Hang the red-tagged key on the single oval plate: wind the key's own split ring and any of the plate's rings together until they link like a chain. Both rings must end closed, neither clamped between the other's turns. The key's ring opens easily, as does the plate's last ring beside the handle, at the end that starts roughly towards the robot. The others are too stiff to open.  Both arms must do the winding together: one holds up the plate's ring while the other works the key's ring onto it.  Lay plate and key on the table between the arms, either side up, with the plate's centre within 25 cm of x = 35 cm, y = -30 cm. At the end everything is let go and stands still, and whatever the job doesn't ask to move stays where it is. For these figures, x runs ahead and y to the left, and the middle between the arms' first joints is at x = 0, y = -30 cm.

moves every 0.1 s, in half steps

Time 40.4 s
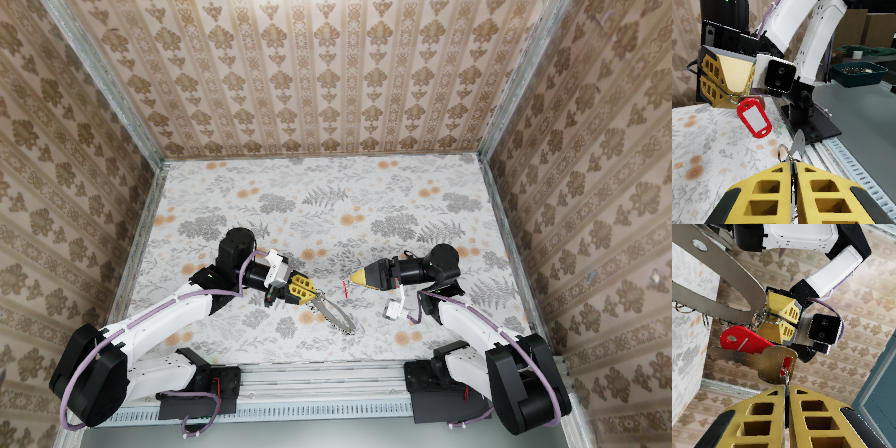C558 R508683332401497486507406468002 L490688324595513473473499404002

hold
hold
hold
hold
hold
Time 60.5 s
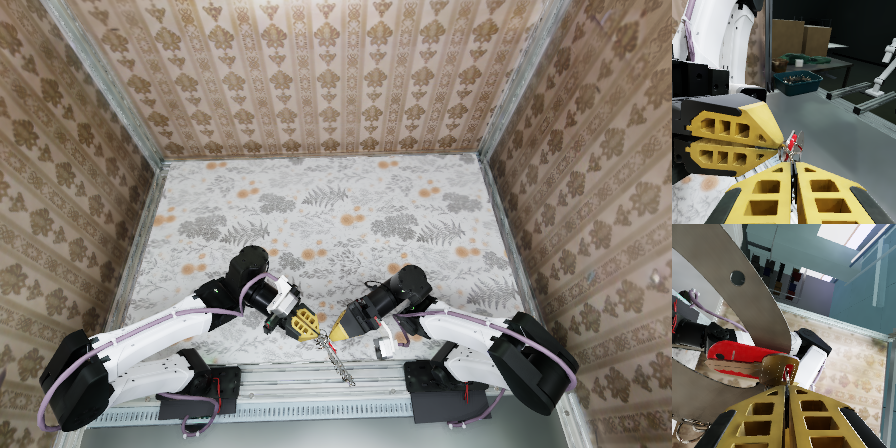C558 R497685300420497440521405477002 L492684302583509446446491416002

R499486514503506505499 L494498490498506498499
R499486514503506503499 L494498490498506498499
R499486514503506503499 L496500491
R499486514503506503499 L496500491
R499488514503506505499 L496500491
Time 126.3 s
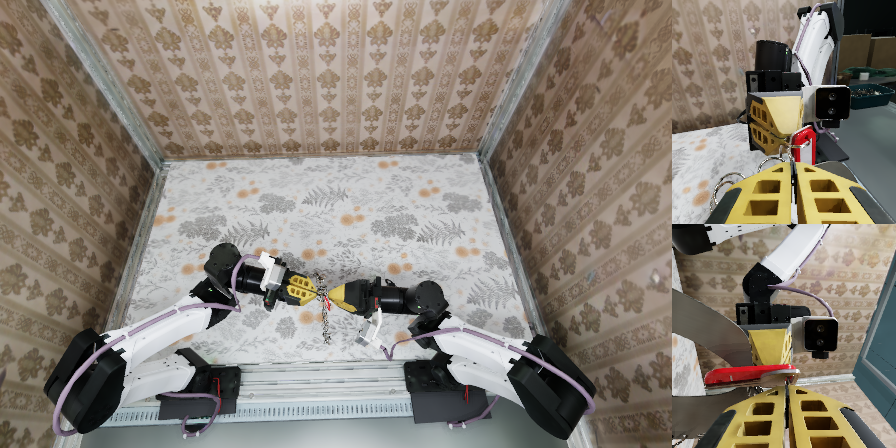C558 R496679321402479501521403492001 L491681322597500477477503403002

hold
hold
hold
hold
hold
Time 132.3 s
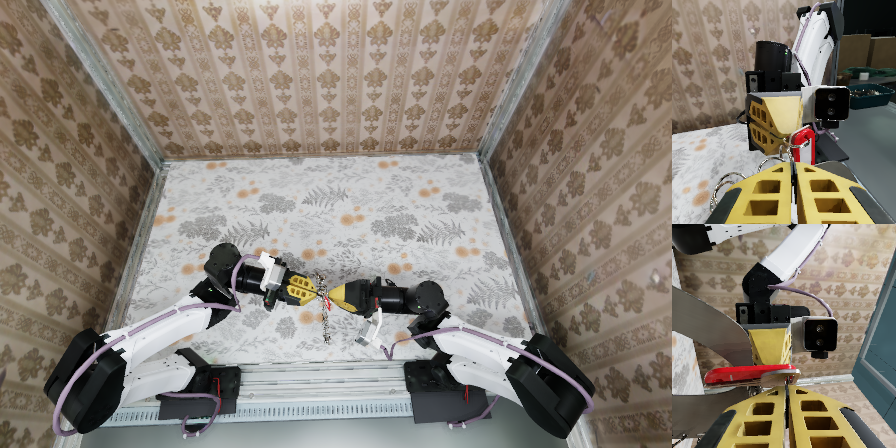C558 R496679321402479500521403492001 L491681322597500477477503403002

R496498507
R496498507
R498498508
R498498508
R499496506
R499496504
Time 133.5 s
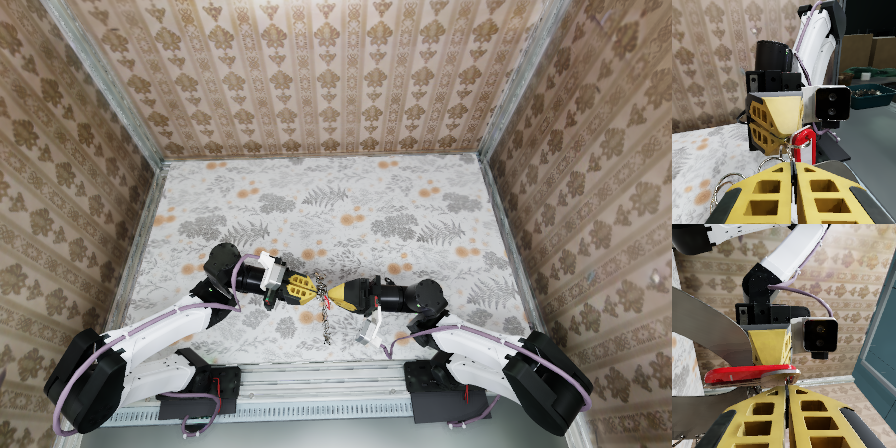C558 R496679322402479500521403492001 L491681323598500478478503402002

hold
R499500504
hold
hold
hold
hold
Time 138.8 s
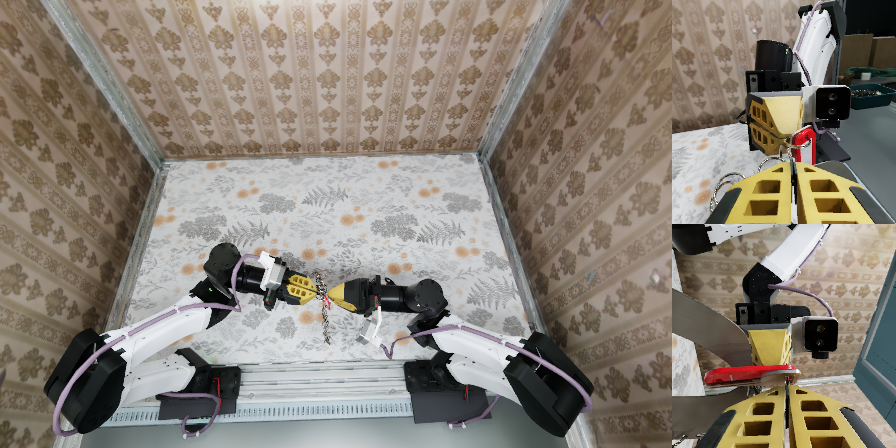C558 R496679322402479500521403492001 L491681323598500478478503402002

R500504498
R502504498
R502504498
R500504498
R500504498
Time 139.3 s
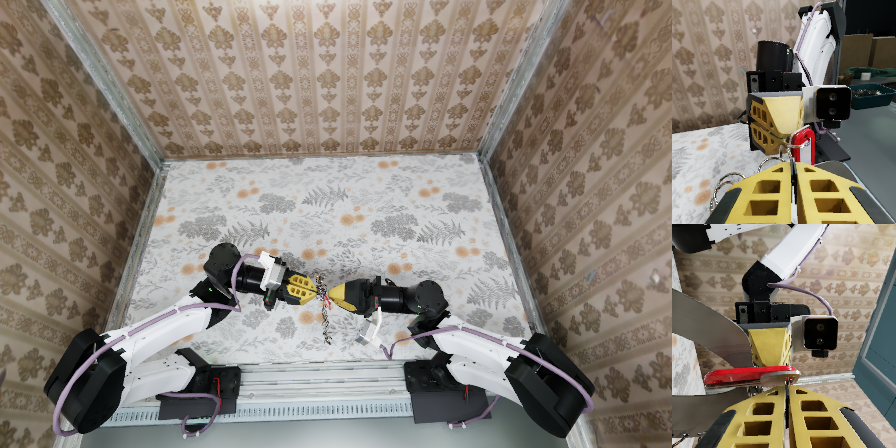C558 R496679322402479501521403492001 L491681323598500478478503403002

R500504498
R500504498
R500504498
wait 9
R498500500
R498498502
R496496501
R494494501
R494492501
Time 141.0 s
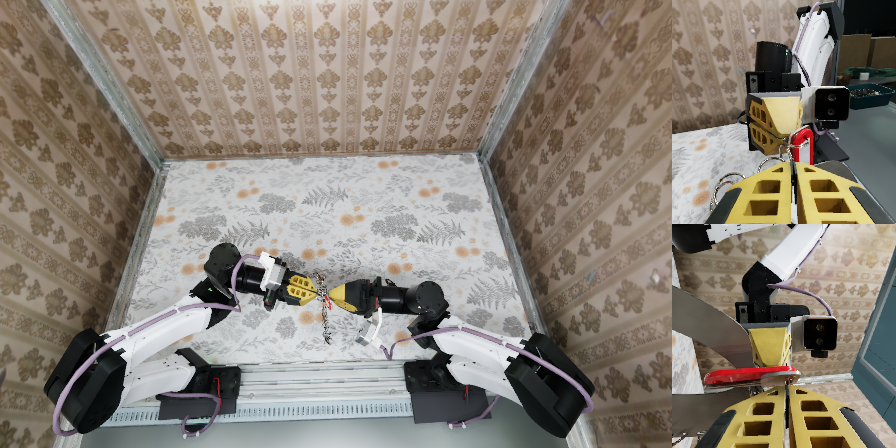C558 R496679321402478501521403491001 L491681322597500477477503403002

R494492501
R495492503
R495492503
R495494503
R495492503
R495494503
R495492503
R495492503
R495494503
R495494503
R495494503
R496492501
R496492501
R495492503
R493494503
R493494503
R495494503
R497492505
R497490503
R497490503
R497492503
R497492503
R497492503
R497492503
R497492503
R497492503
R497492503
R497492503
R500492502502500502500
R500492500
R502492498503500503500
R502492498
R502492498
R502492498
R502492498
R502492498
R502492498
R502492498
R502492498
R502490498
R502488498505500505500
R504486499505502507500
R504484499506502508500
R504484499506502508500
R504484499506502508500
R504484499506502508500
R504484499506502508500
R504484499506502508500
R504484499506502508500
R504484499506502508500
R504484499506502508500
R504482499506502508500
R506480499508502510500
R506476499508504510500
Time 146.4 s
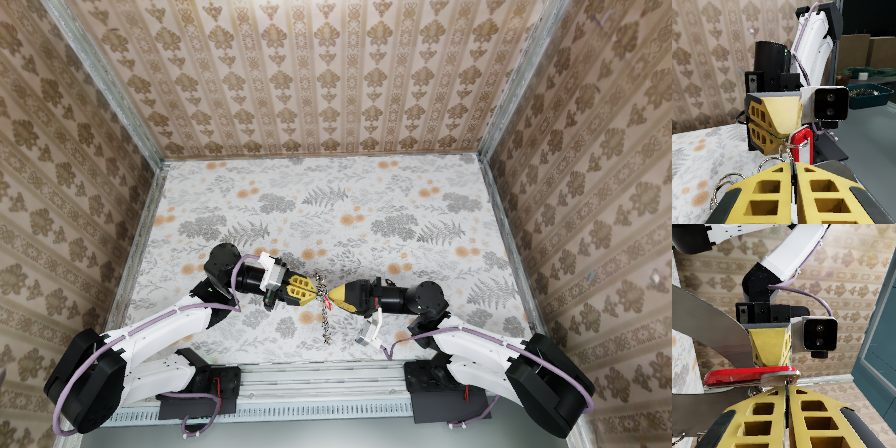C558 R496679321402479500521403491001 L491681322597500477477503403002

R506474499510504510500
R506476501508504510500
R506476501508504510500
R506476499508504510500
R506476501508504510500
R506476501508504510500
R506476499508504510500
R506476501508504510500
R506478501508504510500
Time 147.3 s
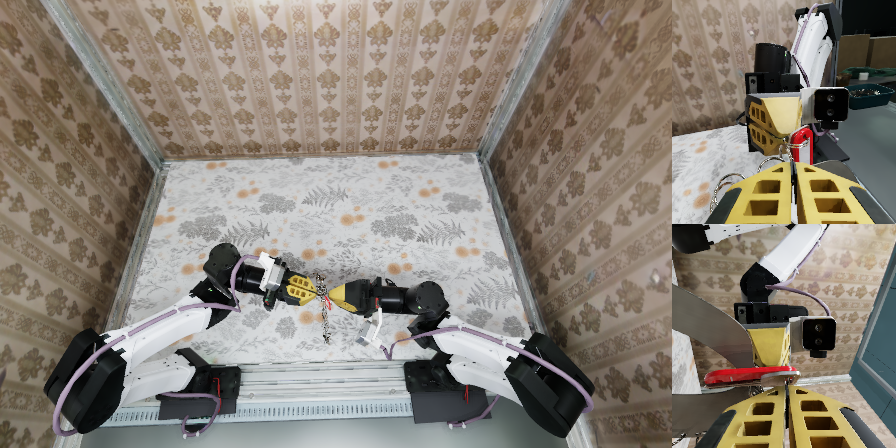C558 R496678321403478500522403490001 L491680322597499477477504403002

R506480501506504508500
R506482501506504508500 L502504502
R506484501505504507500 L502506502
R506484501505502507500 L502506502
R504486501505502505500 L502508502495500505499
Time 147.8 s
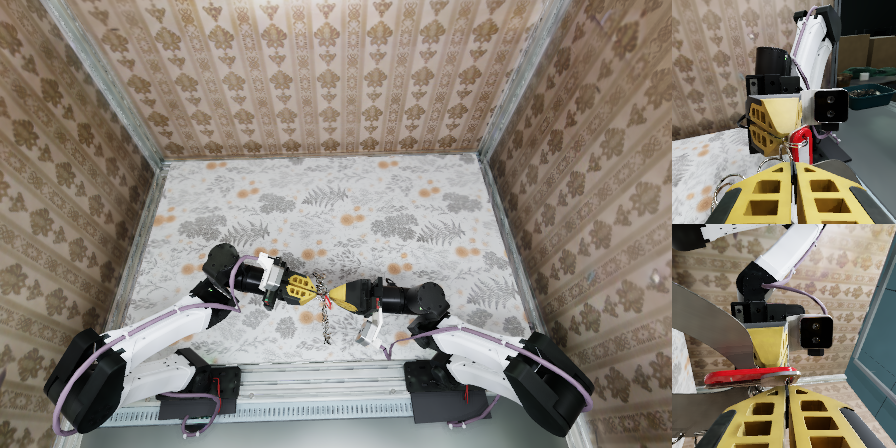C558 R497678321403476500524403489001 L491680322597499477477506403002

R504488501 L502510502495500505499
R502490500 L500512502492500506499
R502492500 L500514502492500506499
R502494500 L500514502492500506499
R502494500 L500514502492500506499
R502494500 L500516502492500506499
R502494500 L500516502492500506499
R500494500 L500516502492500506499
R502494502500502502500 L500516500497500505499
R501494504 L498516498503502503499
R501494506 L498516498508502502499
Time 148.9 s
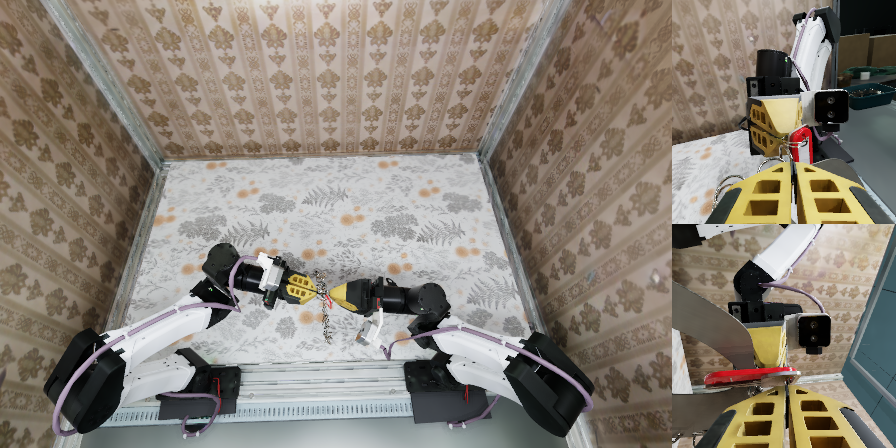C558 R497677321403475501525404488001 L491679322597498477477510403002

R500494508500504502500 L497516495510504502499
R502496511498506502500 L497516493512504501499
R501496513498506502500 L498518491512506501499
R501496513498506502500 L498518491507506504499
R500498510498506502500 L498520491501506504499
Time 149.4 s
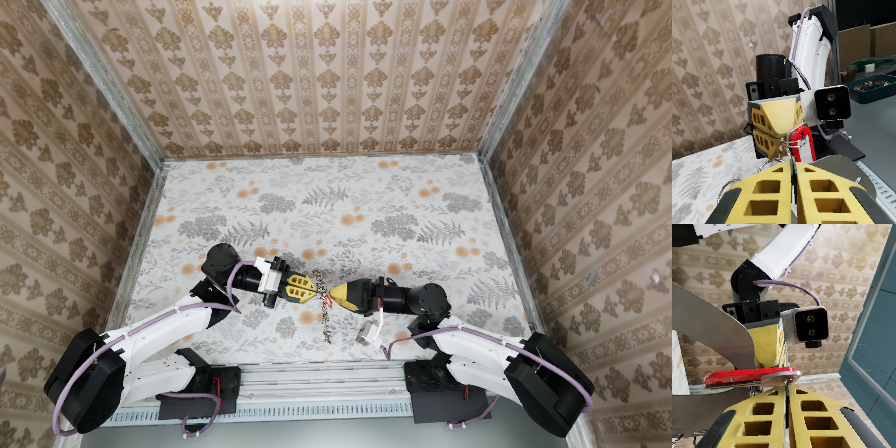C558 R497676321403474501526404487001 L491678322597498477478520405002

R499498512498506502500 L498520491497506505499
R499498512496506501500 L498520491494506507499
R499500512496506501500 L498522491494506509499
R499500512496506499500 L498522491492506508499
R499500512496506499500 L498522491492506508499
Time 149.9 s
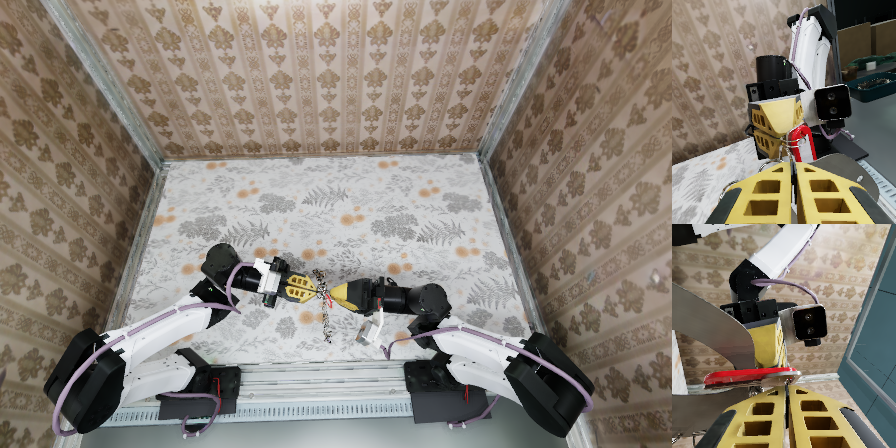C558 R497676321404473501526404486001 L491678322597497477478523405002

R499502512496506499500 L498520491492506508499
R499500512496506499500 L498520491501506504499
R499500512496506501500 L498518491510506502499
R500498510496506501500 L498516491518506500499
R500498510498506502500 L498516491523506499499
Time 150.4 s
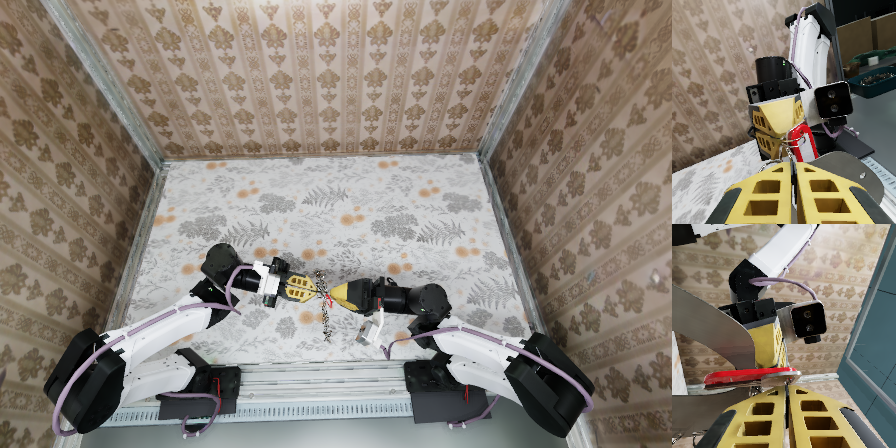C558 R497675321404473501526405486001 L491678322597497477479530407002

R500498510498506502500 L498514491525506497499
R500498510498506502500 L496514491528506496499
R499498512498506502500 L496514491519506498499
R499500512496506501500 L496516491510506502499
R500502510 L497518493501506504499
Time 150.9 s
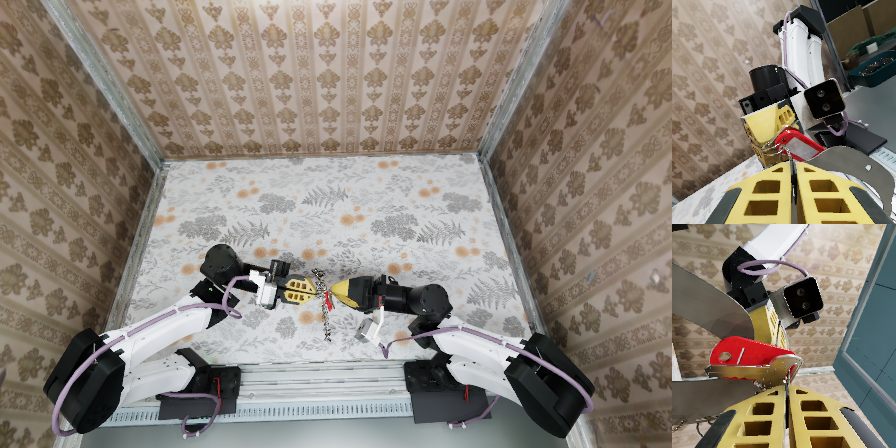C558 R498674323404471505528405485001 L491677321596496474478546414002

R497506497 L497520503497500505499
R497506497 L497520503494500507499
R497506497 L497520503492500506499
R497506497 L497520503492500506499
R497506497 L497520503492500506499
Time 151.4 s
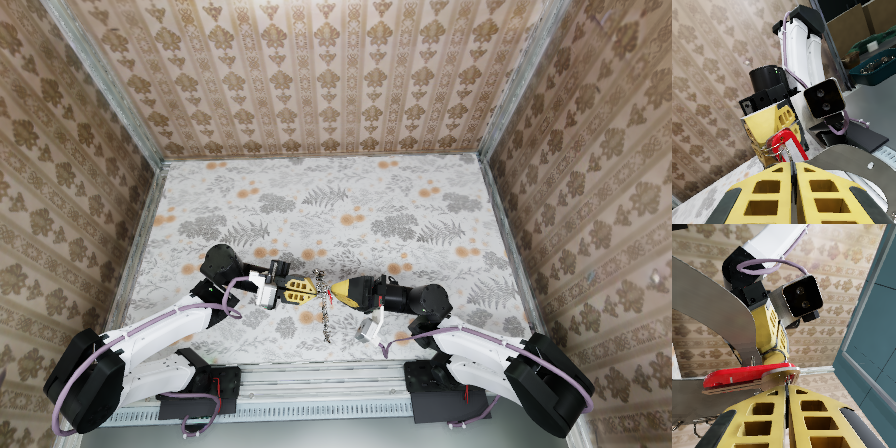C558 R498674323404471505528405485001 L491676321596496474478547414002

R497506497 L497520503492500506499
R497506497 L497520503492500506499
R497506497 L497520503492500506499
R497506497 L497520503492500506499
R496506499 L497520503492500506499
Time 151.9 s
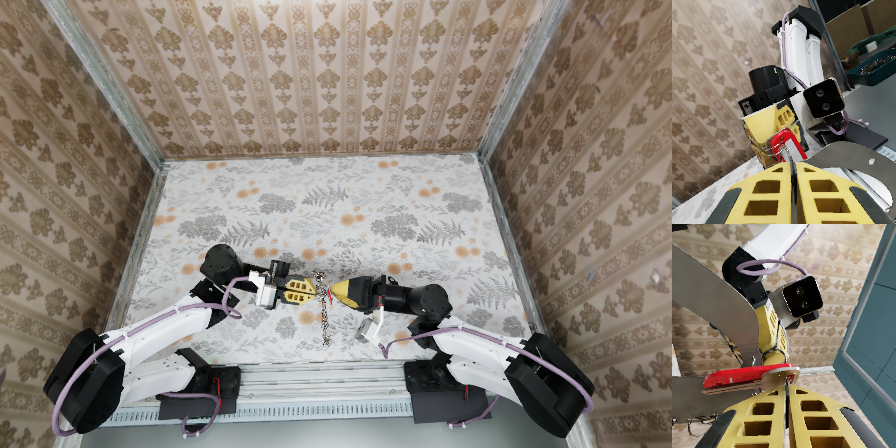C558 R498674323404471505528405485001 L491677321596496473478547414002

R496506499 L499520504492500506499
R498506500 L499518504492498506499
R498504500 L499516504492500506499
L499514504493498505499
L500510502495500503499
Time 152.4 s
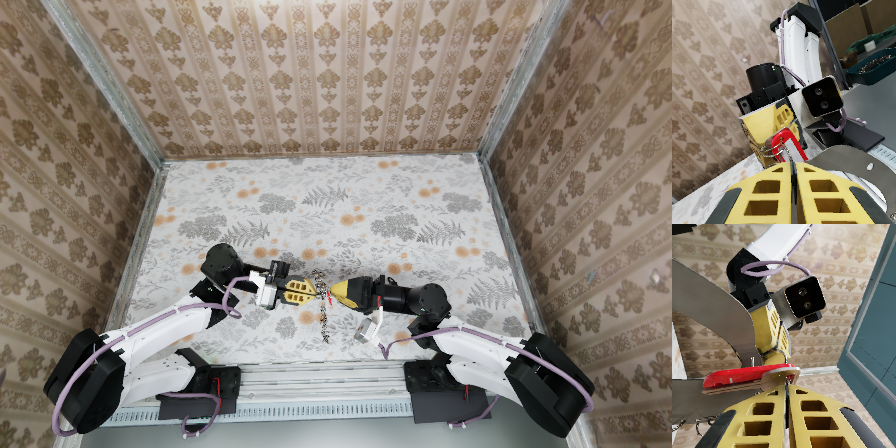C558 R497675323404473505526404487001 L490678321596497473477546414002

L502508502
R500496498 L502506502
R500496498 L502506502
R500494498 L502506502
R501494496 L502506502
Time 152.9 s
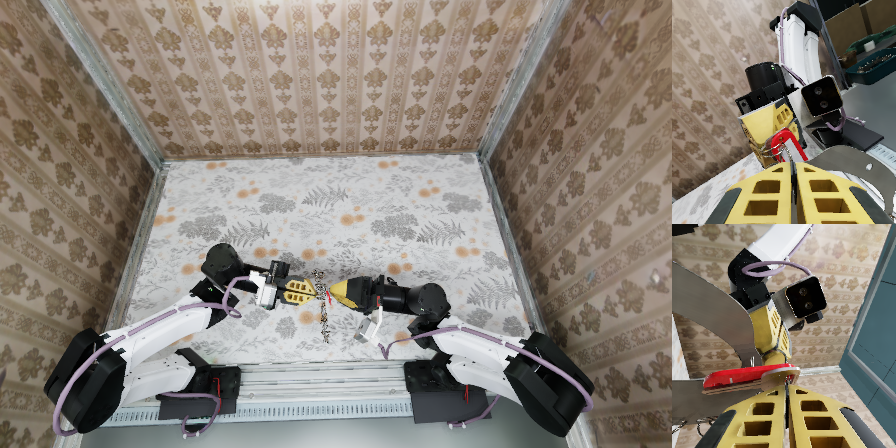C558 R497676323404473505526404488001 L490678321596498473477545414002

R503494497 L502504502
R503494497 L502504502
R503494497 L502504502
R501494496 L502504502
R501494496 L502504502
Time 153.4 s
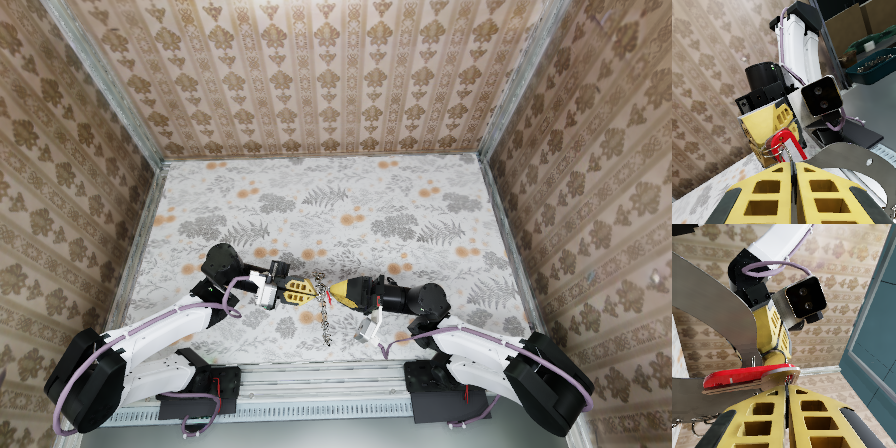C558 R497676323404473505526404488001 L490678321596498473477545414002

R501494496 L502504502
R503494497 L502504502
R503494497 L502504502
R501494496 L502504502
R501494496 L502504502
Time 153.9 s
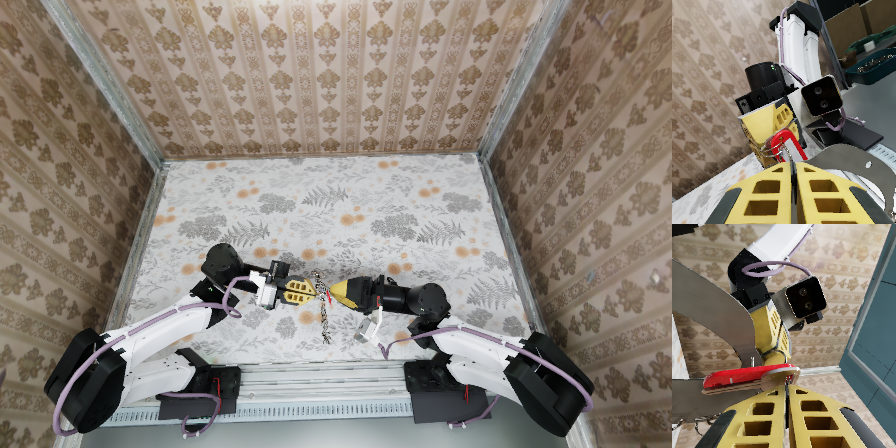C558 R497676323404473505526404488001 L490678321596498473477545414002

R502494498 L502504502
R502494498 L502504502
R502494498 L502504502
R502496500 L502504502
R502496500 L502504502
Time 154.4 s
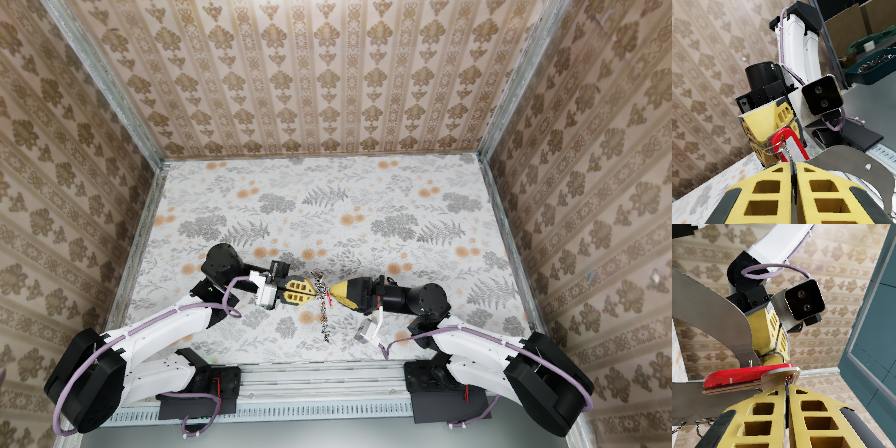C558 R497676323404473504526404487001 L490678321596498473477545414002

L502504502
L502504502
L502504502
L502504502
L502504502
